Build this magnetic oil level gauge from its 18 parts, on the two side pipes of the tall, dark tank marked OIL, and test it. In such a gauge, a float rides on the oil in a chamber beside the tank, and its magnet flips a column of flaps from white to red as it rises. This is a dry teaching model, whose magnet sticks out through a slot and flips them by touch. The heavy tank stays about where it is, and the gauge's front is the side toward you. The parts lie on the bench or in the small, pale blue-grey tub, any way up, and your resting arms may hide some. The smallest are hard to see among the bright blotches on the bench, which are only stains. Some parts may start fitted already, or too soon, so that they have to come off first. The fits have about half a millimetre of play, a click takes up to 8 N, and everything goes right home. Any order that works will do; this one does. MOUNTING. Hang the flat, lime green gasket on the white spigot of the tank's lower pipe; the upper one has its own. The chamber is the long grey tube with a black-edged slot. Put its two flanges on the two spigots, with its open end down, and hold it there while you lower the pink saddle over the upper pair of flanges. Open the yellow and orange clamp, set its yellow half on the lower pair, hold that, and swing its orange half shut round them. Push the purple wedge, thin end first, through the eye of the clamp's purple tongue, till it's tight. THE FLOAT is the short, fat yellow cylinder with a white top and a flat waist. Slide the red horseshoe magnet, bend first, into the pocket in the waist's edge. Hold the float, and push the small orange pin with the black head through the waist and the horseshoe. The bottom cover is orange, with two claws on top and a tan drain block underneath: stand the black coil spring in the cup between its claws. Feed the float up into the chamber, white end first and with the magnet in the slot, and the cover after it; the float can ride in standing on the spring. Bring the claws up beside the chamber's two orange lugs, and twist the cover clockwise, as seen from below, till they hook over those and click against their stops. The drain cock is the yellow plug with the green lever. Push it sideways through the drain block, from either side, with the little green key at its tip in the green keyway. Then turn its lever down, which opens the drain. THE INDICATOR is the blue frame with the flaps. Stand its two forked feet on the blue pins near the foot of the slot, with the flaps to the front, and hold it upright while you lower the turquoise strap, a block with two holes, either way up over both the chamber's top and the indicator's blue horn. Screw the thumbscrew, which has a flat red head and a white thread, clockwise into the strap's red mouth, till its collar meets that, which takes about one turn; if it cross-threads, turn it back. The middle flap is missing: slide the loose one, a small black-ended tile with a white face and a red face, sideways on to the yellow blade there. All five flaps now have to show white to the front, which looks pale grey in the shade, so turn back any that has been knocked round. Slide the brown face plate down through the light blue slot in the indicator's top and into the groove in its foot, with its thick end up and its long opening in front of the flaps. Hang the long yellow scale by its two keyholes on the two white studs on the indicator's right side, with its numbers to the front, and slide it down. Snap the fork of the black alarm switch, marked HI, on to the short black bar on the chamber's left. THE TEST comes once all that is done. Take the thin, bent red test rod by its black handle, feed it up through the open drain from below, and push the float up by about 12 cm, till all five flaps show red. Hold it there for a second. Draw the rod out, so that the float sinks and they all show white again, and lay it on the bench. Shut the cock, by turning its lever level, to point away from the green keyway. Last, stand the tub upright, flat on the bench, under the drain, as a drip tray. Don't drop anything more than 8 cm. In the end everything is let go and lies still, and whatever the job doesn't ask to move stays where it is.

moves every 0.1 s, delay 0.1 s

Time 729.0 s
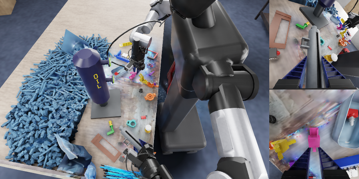C558 R499719422489598486425501566025e537630482 L501705297465555576559450564044e560609248

R500503499500501500476
R500500500501501500476
R500500500501500500489
R500500500500500500491
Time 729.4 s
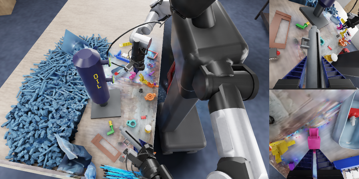C558 R499719422489598487426500567010e537630482 L501705297465555576559450564044e560609248

R500500500500500500491
R501500501500500500491
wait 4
R500489501500501499491
R500478500
